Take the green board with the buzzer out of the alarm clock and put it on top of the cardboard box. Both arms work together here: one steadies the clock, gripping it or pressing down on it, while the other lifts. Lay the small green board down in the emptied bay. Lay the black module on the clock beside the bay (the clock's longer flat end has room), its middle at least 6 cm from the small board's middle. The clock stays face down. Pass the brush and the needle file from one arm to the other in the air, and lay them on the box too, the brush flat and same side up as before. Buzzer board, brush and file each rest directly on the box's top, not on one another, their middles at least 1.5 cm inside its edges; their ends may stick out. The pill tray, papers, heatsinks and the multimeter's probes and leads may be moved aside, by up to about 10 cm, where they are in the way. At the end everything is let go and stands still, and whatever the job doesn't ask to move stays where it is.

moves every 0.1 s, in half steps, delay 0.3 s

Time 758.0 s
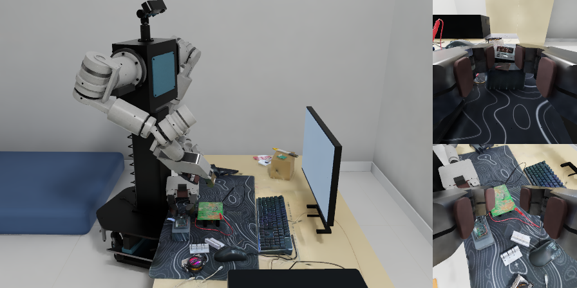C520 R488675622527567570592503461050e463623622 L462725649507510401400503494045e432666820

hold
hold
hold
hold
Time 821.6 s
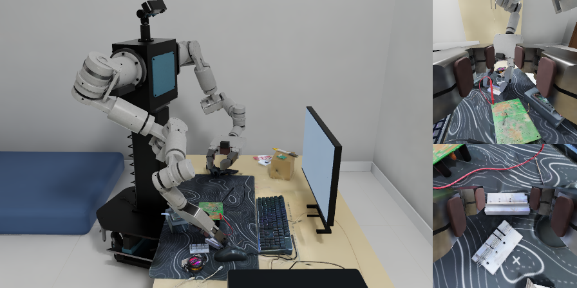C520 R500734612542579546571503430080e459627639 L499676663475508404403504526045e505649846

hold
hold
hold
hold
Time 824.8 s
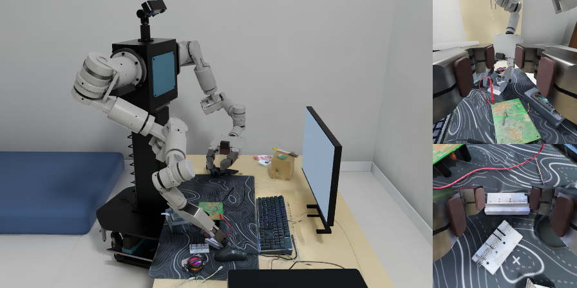C520 R500734612542579546571503430080e459627639 L499676663475508404403504526045e505649846

hold
hold
hold
hold
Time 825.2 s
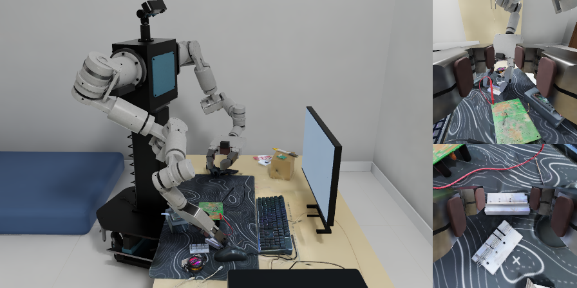C520 R500734612542579546571503430080e459627639 L499676663475508404403504526046e505649846

hold
hold
hold
hold
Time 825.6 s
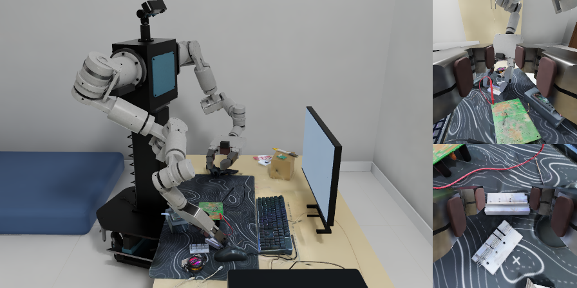C520 R500734612542579546571503430080e459627639 L499676663475508404403504526045e505649846

hold
hold
hold
hold
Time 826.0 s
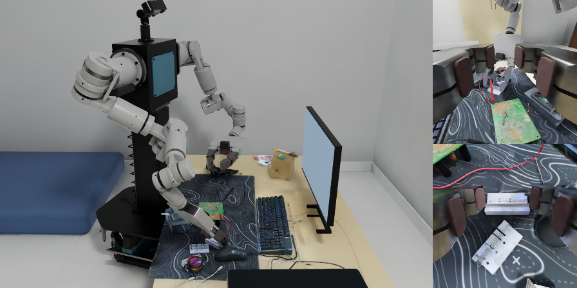C520 R500734612542579546571503430080e459627639 L499676663475508404403504526045e505649846

hold
hold
hold
hold
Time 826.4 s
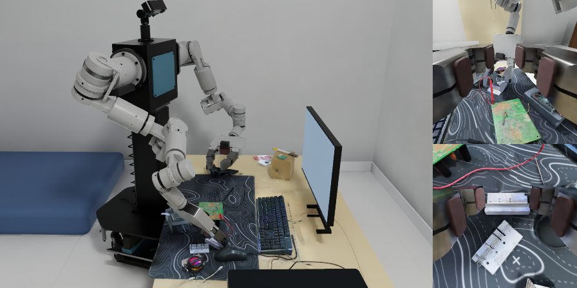C520 R500734612542579546571503430080e459627639 L499676663475508404403504526045e505649846

R500502500
R500502500500500500495
R500500500500500500495
R496500506500496500500
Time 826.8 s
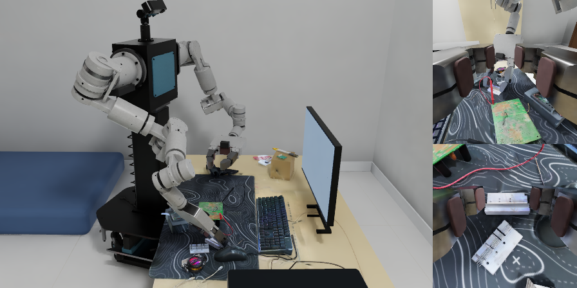C520 R500734612542579546571503430080e459627638 L499676663475508404403504526045e505649846

R489500510500492500500
R484500516500488500500
R481502519500486500500
R480502522500484500500
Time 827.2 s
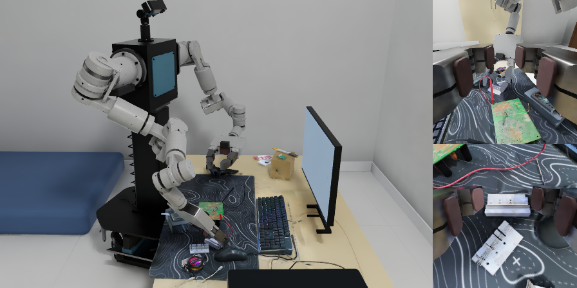C520 R499734612541579546572503431076e459627638 L499676663475508404403504526046e505649846

R480502526500480500500
R480500528500476500500
R481500530500474500500
R485500529500474500500
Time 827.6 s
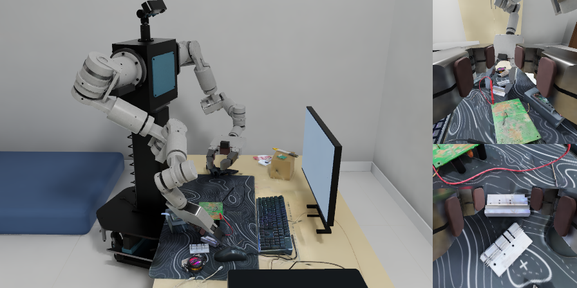C520 R495734617536578551580503440076e458628638 L499676663475508404403504526045e505649846

R487502528498472501500
R490502527500472500500
R494500525500474500500
R496500518500480500500e490512501
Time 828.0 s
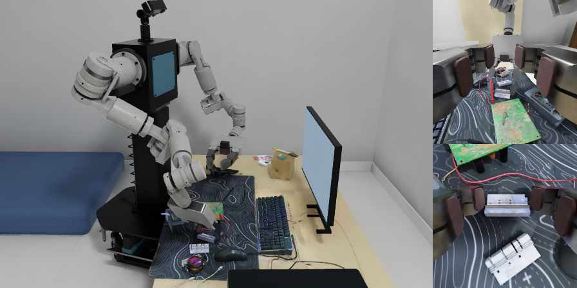C520 R491734623525579556590503456076e458629638 L499676663475508404403504526046e505649846

R497500516500482500500e488516502
R494504508498490501500
hold
hold
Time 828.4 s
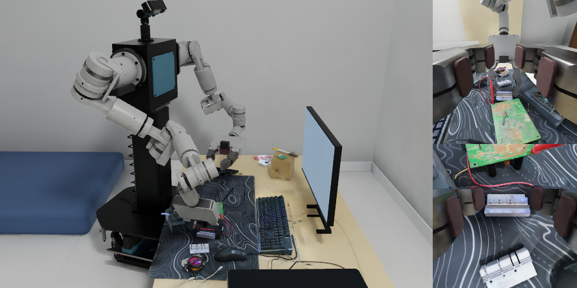C520 R490734628515579560596503472076e457630638 L499676663475508404403504526045e505649846

hold
hold
hold
hold
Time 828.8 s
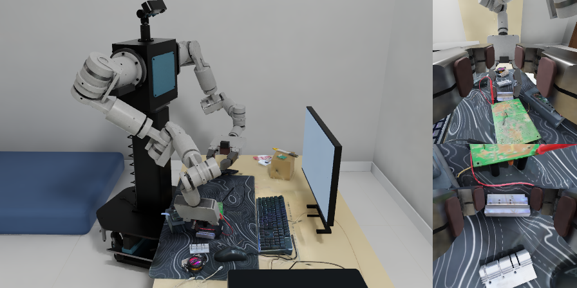C520 R490734628513579560597503475076e456631638 L499676663475508404403504526046e505649846

hold
hold
hold
hold
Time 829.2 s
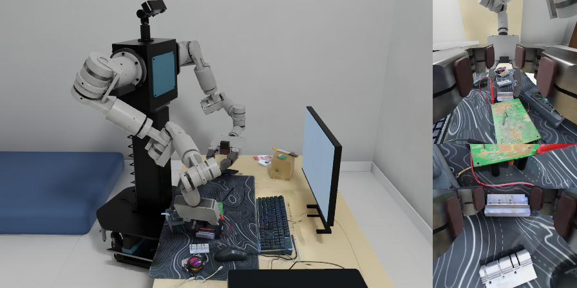C520 R490734628513579560597503475076e456631638 L499676663475508404403504526045e505649846

hold
hold
hold
hold
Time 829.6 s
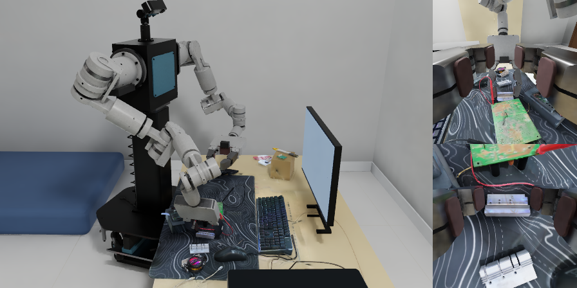C520 R489734628513579560597503475076e456631638 L499676663475508404403504526045e505649846

hold
hold
hold
hold
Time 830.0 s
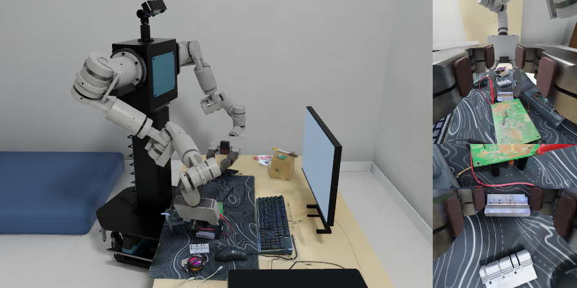C520 R489734628513579560597503475076e456631638 L499676663475508404403504526045e505649846

hold
hold
hold
hold
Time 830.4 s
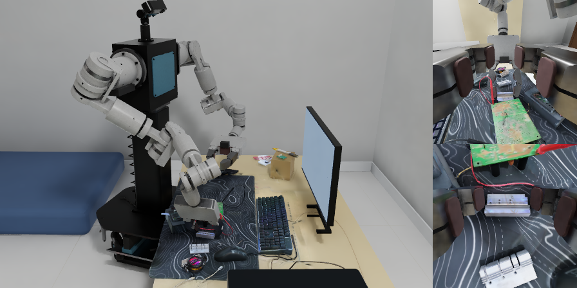C520 R489734628513579560597503475076e456631638 L499676663475508404403504526045e505649846

hold
hold
hold
hold
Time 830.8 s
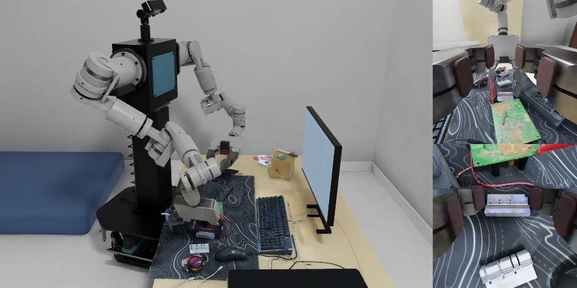C520 R489734628513579560597503475076e456631638 L499676663475508404403504526046e505649846

hold
hold
hold
hold
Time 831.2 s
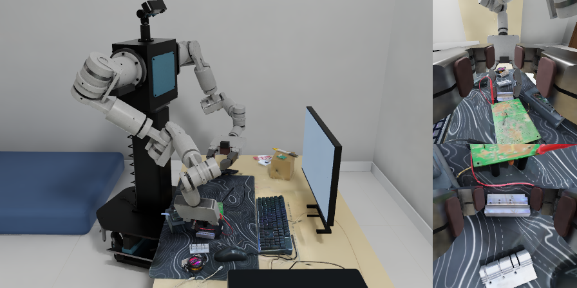C520 R489734628513579560597503475076e456631638 L499676663475508404403504526045e505649846

hold
hold
hold
hold
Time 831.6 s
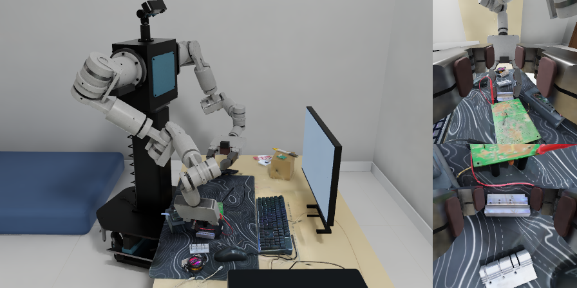C520 R489734628513579560597503475076e456631638 L499676663475508404403504526046e505649846

hold
hold
hold
hold
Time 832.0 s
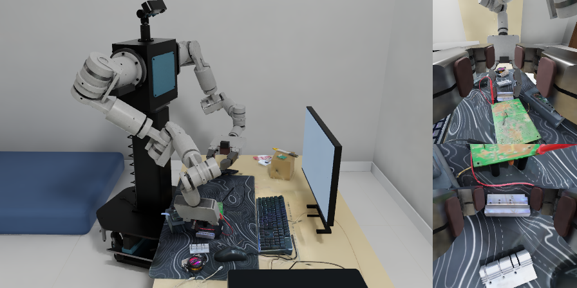C520 R489734628513579560597503475076e456631638 L499676663475508404403504526045e505649846

hold
hold
hold
hold
